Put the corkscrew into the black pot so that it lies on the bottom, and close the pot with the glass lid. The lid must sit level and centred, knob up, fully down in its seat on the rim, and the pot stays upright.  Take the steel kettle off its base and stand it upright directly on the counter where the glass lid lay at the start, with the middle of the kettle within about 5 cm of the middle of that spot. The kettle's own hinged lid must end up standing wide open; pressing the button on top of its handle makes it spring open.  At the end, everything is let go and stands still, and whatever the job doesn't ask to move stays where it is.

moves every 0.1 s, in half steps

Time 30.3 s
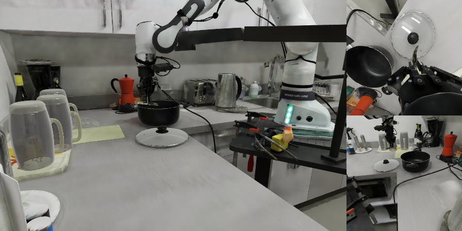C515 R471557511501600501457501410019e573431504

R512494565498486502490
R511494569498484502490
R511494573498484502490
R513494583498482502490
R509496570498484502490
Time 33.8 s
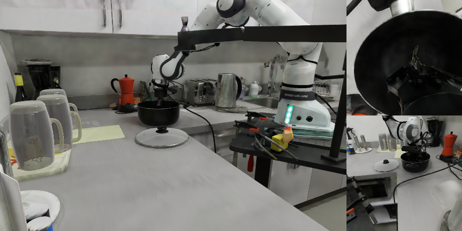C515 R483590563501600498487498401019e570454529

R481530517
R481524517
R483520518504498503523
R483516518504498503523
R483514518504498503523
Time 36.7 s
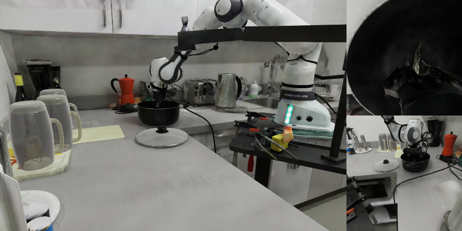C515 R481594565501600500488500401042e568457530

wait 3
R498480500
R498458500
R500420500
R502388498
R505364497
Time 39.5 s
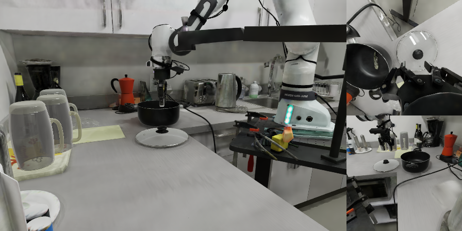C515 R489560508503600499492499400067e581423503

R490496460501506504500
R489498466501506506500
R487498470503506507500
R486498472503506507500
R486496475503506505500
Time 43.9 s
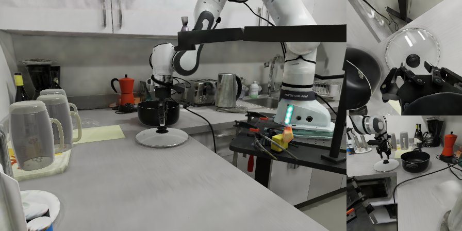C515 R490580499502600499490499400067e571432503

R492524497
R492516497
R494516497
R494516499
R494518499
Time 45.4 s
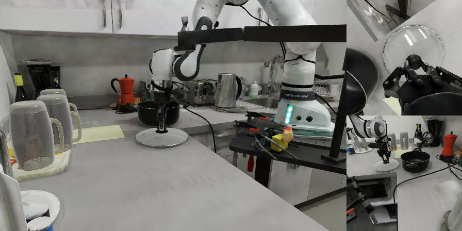C515 R489584498500600500490500401046e568436503

R502500500
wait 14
R502478500
R502454500
R502412500
R502370498
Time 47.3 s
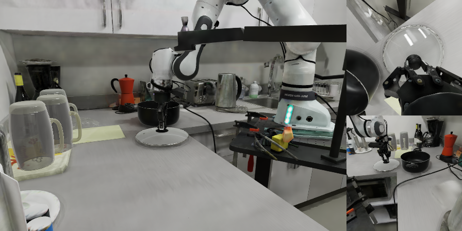C515 R489582499501600499487499401046e569434503

R500332498
R505352497502492502490
R511346498504492503490
R511356522502490500490
R509356548502492500490
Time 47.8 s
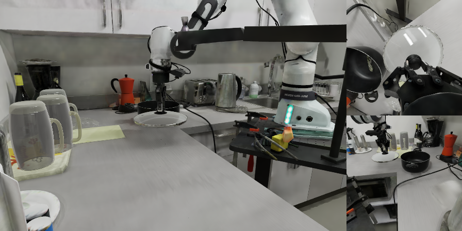C515 R488561500501600499486499401046e580424500

R502382575502492500490
R496412590502492502490
R489440593500490502490
R483460593500490502490
R479468592498490502490
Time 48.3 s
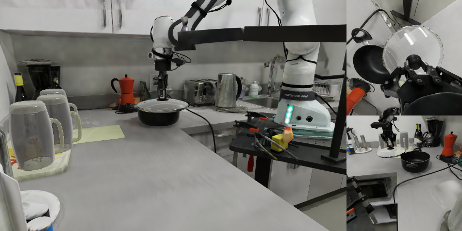C515 R489551518501600501486501401046e586420502

R473472591498492502490
R472476562498492502490
R468476564498492502490
R467476568498490502490
R465474580498490502490
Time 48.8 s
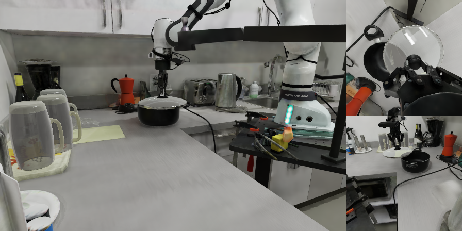C515 R488551532501600501486501401046e585422506

R468474564498490502490
R469474570498492502490
R466476574498492502490
R465474583498492502490
R468474564498490502490
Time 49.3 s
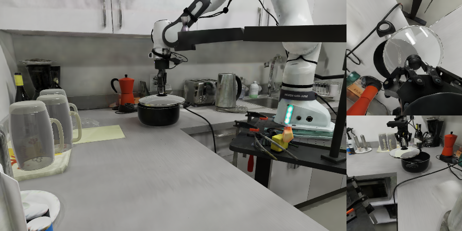C515 R486551546501600501485501401046e583426512

R467476570498490502490
R467476568498490502490
R467476570498492502490
R468476560498492502490
R470484550498492502490
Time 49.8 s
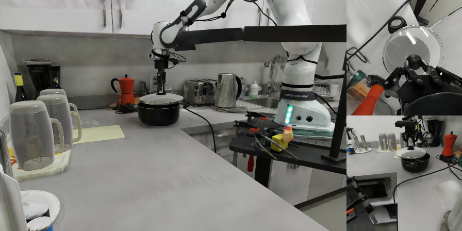C515 R485551559501600501485501401046e581430516

R472490538497490504490
R473494530497490504490
R474492526498490502490
R475486520500492502490
R475486514499492504490
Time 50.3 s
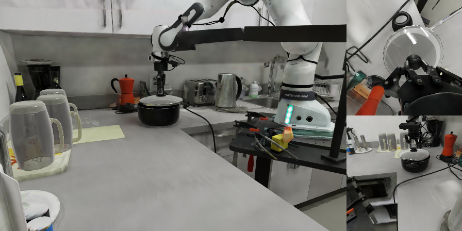C515 R484555563501600500485500401046e579433519

R476486510500490502490
R478488509500490502490
R478490509499490504490
R478490509499490504490
R478486509501492504490
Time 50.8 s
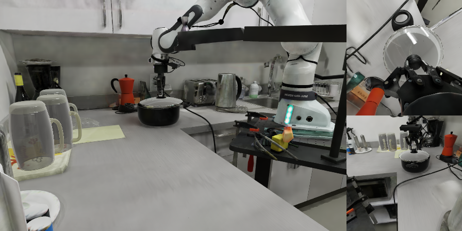C515 R484557564502600499486499401046e578435520

R476480508501492504490
R474476508501492504490
R474474508501492506490
R474472508501492504490
R477472506501492504490
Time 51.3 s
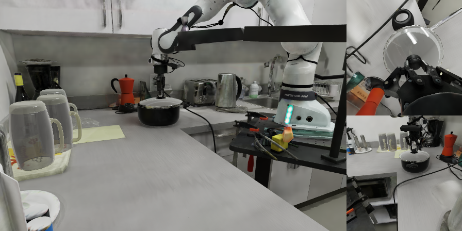C515 R483557565502600499486499401046e578435521

R479476505501492504490
R486484500500494502490
R495492495
R501498494
R503500494
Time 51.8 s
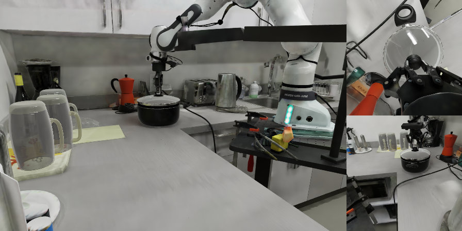C515 R481555565500600500490500401046e578435520

R505500497
hold
hold
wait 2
R502504500499500496490
R502510500495500491490
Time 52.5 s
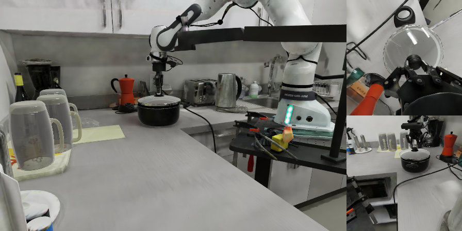C515 R482555565502600499490499401046e577436520

R500514502495500491490
R493518503495500493490
R489520504
R487520506
R485518508500500500490
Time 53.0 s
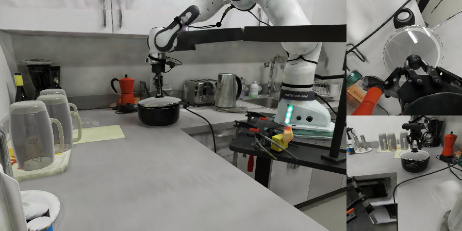C515 R482557565505600496489497401046e576438522

R485514508502500502490
R489516506503500505490
R493520503505500507490
R495522503507500509490
R502526502507500509490
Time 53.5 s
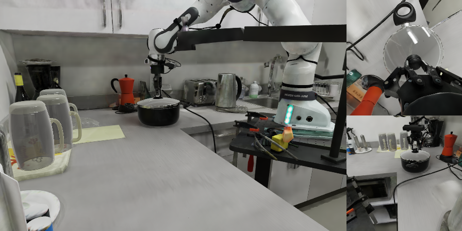C515 R480558565503600497489497401046e575439522

R506522501507500507490
R508520499505500505490
R508516499505500505490
R510516500
R510516500
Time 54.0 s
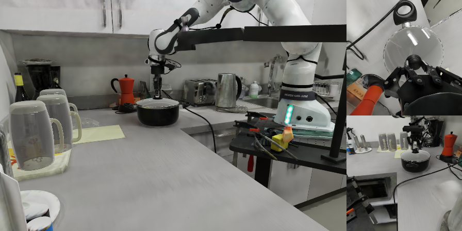C515 R479559566501600498489498401046e575439522

R511516498
R511514498
R511512498
R511510498
R510510500
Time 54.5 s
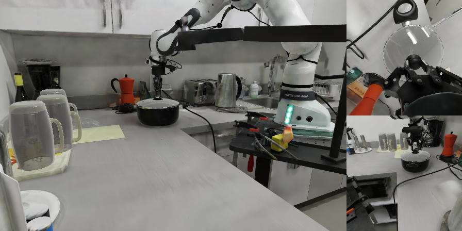C515 R479560565498600500490499400046e576438522

R510510500
R508510499
R508510499
R508510499501502496516
R508510499501502496516
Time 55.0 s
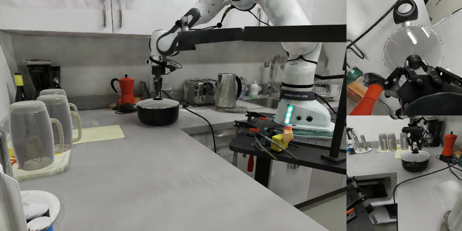C515 R480560565498600500490499400049e576438522

R508510499501502496516
R506506501501502496511
R496498501
R489494502
R489492502
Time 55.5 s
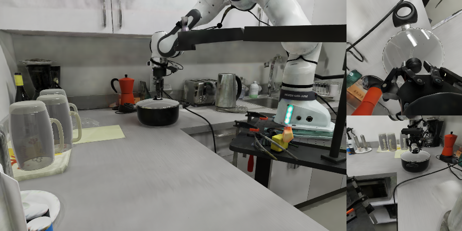C515 R482562565500600500490500401062e576438521

R489492504
R493494505
R495496503
hold
hold
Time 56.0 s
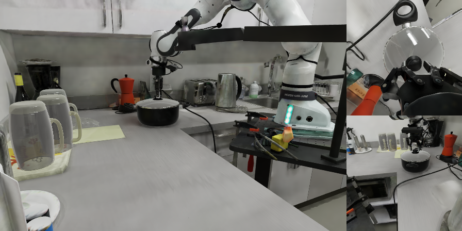C515 R480560565500600500489500401062e576438521

R502480500
R504456501
R537434510499496504525
R572418516499494508525
R600426518498490510523
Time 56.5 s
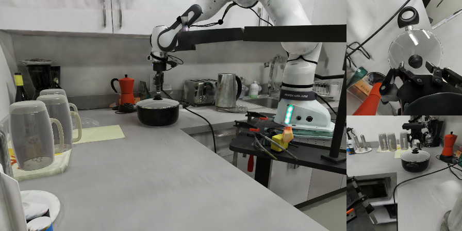C515 R483553569499600502489502401079e579434520

R619438513496488512513
R620452507498488514500
R590470494498490512500
R586474491498490512500
R584472491498488512500
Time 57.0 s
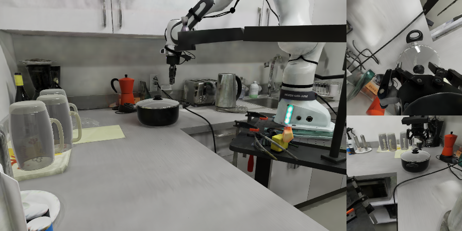C515 R500546574496600501492501400087e591424517

R594468497500486514500
R578472496500490512500
R583470499500490512500
R585470499502488514500
R593468503502488514500
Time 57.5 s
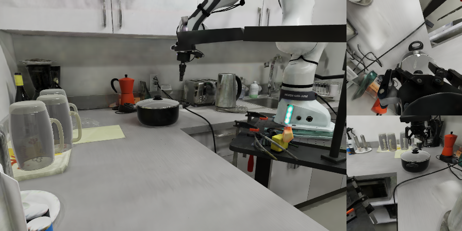C515 R513541577491600500497500400087e599418513

R577474500502490512500
R581472503502490512500
R582472505504488515500
R591472510504488515500
R576478508504490511500
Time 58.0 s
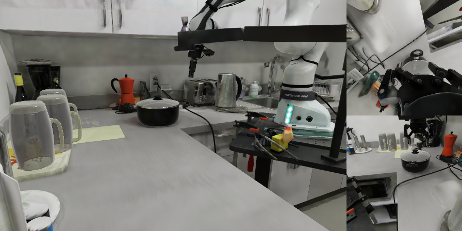C515 R527537580486599499501499400087e607413508

R579476511504490511500
R581476513506490513500
R592476519506490513500
R577480514506492511500
R580482517506492511500
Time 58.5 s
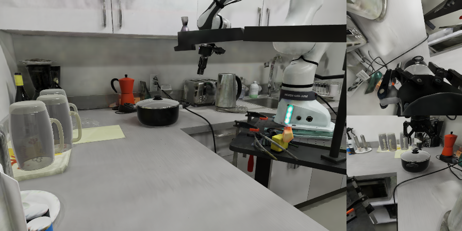C515 R540533585481598499504500400087e612411503

R582482517504490511500
R592480523504488513500
R576484516504490511500
R578484516504490511500
R578484518504490511500
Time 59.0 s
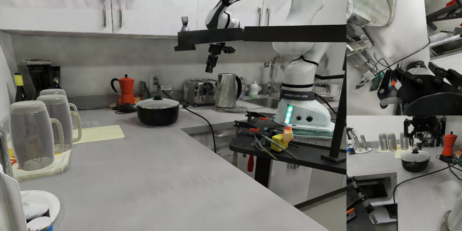C515 R552531591476597500508502400087e616409500

R588484522502490511500
R570486515503492509500
R574486520502490511500
R574486522504490511500
R580486529504488513500
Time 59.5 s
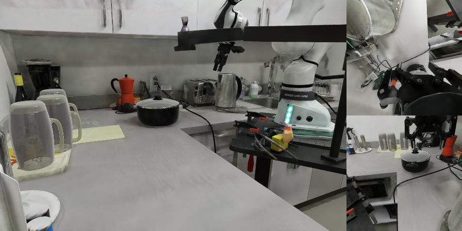C515 R566529596472596499512503401087e619409500

R565488524504490511500
R564488528502490511500
R565488535504490513500
R572488544504490515500
R557492537504492513500
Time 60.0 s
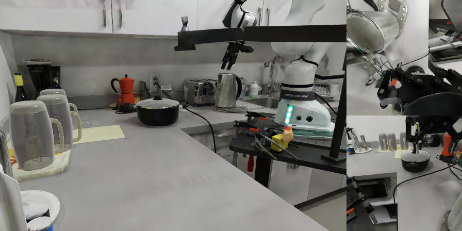C515 R579527602468595499515504401087e622409501

R560496544502490512500
R561500548502490512500
R568500555502488512500
R555502547502492511500
R557504551504492513500
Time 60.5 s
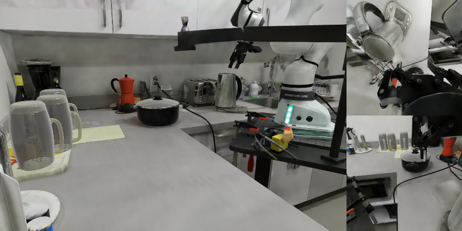C515 R592526609464593498518505402087e624410505

R558504554504490513500
R568502559504488515500
R555502549504490513500
R558502554504490513500
R560502556504490513500
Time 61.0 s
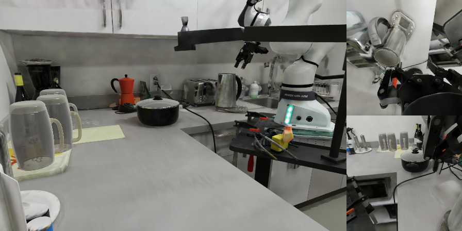C515 R603525616460592496522506403087e625412512

R567502561504490515500
R553502551504492513500
R556506557506492513500
R557506562506490513500
R564506569506488515500
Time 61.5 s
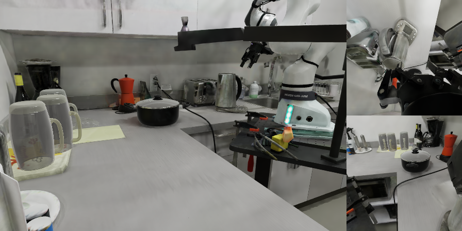C515 R615525624456590495525507403087e628416520

R551506559506490515500
R541514571506492515500
R529522586506492513500
R523526597506490513500
R515524581504492511500
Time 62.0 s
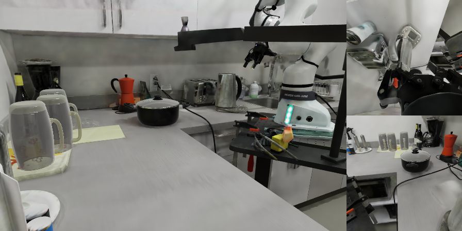C515 R623526635453588494528508404087e630422530

R502526575504492511500
R491526567505494509500
R484522564507496509500
R483520558507496509500
R484516550505498509500
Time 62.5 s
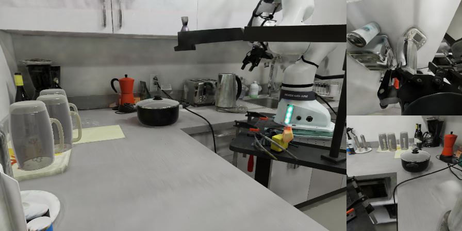C515 R622531644452588493530509405087e630430539

R487512543505498509500
R488510537505500509500
R489508533505500509500
R487508530503502509500
R485508530503502509500
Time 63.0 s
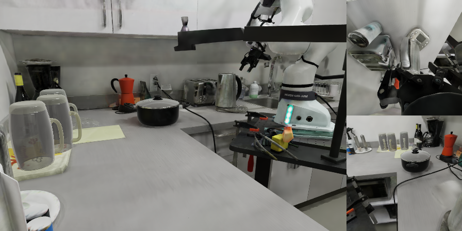C515 R620532648452587493531509405087e630433542

R485508530503502507500
R488508524503502507500
R491506519503502507500
R494504515503502507500
R496502514503504507500
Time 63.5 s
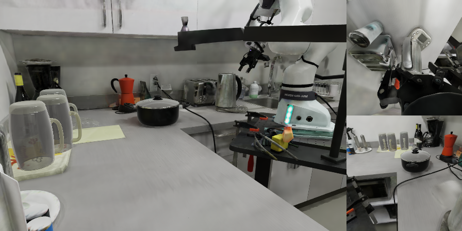C515 R619533650452587493531510406087e630435544

R496500514503504507500
R496500514503504507500
R498502512503502507500
R498502510
R501502506
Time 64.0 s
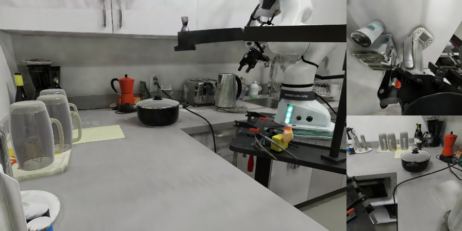C515 R618533651450586494529511405087e631435544

R501502504
hold
hold
hold
hold
hold
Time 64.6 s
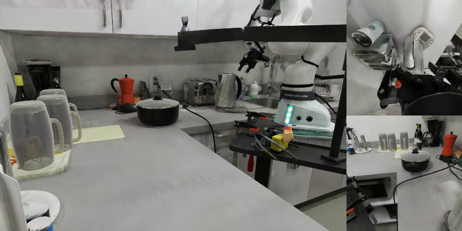C515 R618533652449586494530512405087e631436545

hold
hold
R487516504500496500500
R474534510500492500500
R464550510500492500500
